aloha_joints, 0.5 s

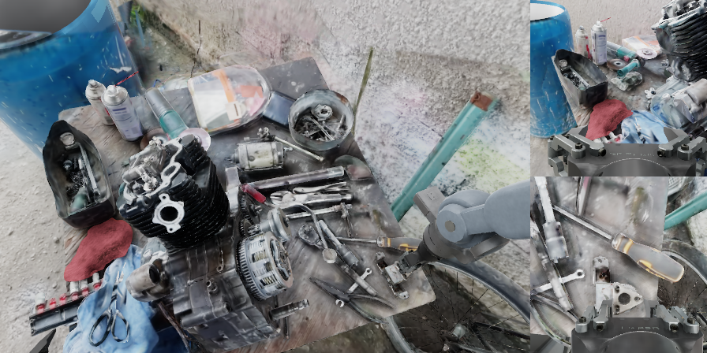R joints -99 -57 26 126 145 -19 13, 292 -299 45, 0 0 -100, 17 -98 0, 41. L joints 131 -51 -110 -121 -52 34 52, 297 447 235, 74 -33 -59, -40 -92 2, 103. Camera 124 76 901, 48 -10 -87, -20 -98 0
[2.294, -0.882, -1.923, -2.120, -0.913, 0.596, 0.913, 1.00, -1.725, -1.000, 0.461, 2.199, 2.526, -0.324, 0.234, 0.40]

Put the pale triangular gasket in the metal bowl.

[2.294, -0.882, -1.923, -2.120, -0.913, 0.596, 0.913, 1.00, -1.580, -1.020, 0.429, 2.233, 2.553, -0.417, 0.206, 0.24]
